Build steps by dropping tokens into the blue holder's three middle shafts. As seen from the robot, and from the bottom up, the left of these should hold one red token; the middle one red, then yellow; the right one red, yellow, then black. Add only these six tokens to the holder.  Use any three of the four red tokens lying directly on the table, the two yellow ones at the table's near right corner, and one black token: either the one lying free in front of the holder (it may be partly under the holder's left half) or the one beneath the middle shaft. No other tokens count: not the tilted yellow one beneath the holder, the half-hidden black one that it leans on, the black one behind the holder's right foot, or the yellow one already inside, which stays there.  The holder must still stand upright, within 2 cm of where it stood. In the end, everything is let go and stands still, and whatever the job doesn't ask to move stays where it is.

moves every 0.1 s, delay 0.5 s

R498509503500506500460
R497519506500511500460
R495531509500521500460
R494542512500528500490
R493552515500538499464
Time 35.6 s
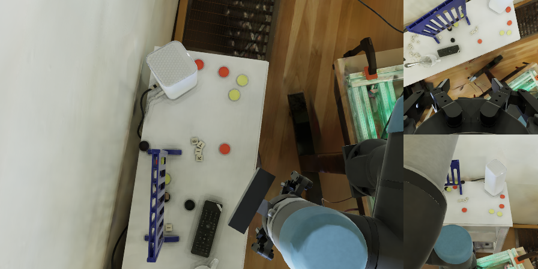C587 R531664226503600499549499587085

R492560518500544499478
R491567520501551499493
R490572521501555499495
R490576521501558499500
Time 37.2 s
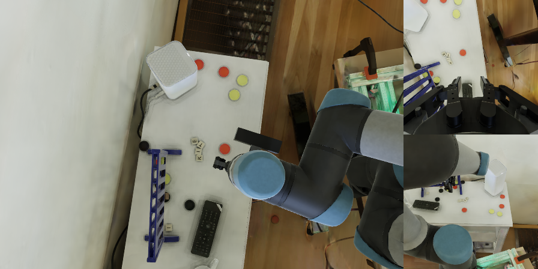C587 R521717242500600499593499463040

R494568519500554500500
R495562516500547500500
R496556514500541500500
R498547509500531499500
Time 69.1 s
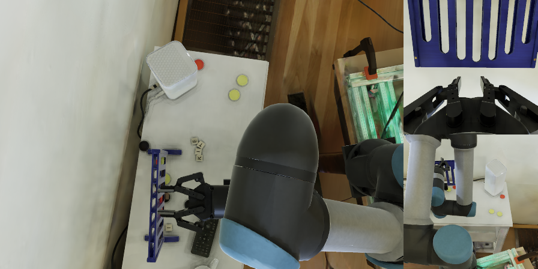C587 R476703225400509500500503400041

R545541581507489470500
R547547579507489471500
R547554578506489471500
R547558577506489472500
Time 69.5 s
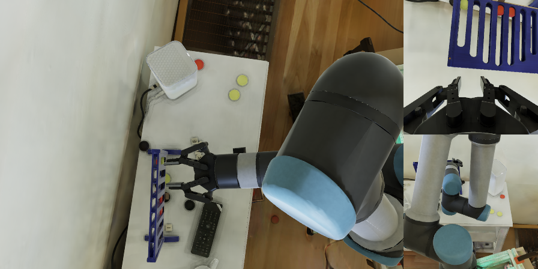C587 R481704242406534494510509401041

R544561576506489472500
R542564576507489473500
R536565578507490473500
R532567579507490473500
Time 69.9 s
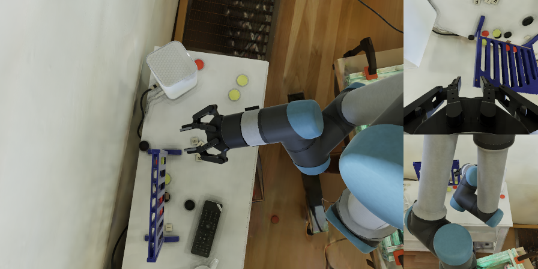C587 R491714262419558489521511403041

R522568582507490472500
R514568584507490472500
R498562582507490473500
R485557579507491475500
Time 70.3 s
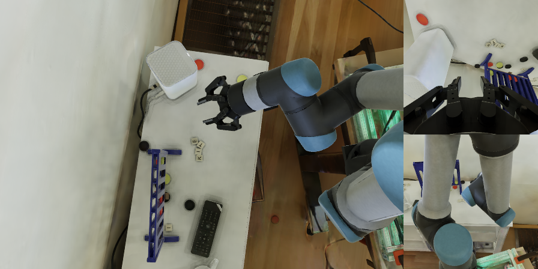C587 R502729280436576486532509406041

R473547566506492478500
R464540555505493482500
R465532538504495486500
R468526524503496490500
